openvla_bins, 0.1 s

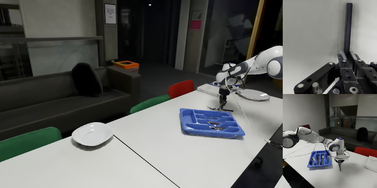R 609 108 1389, -3 93 36, -18 35 -92, 11. Camera 615, 3 -93 -37

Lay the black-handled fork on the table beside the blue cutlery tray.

128 130 129 128 128 128 0
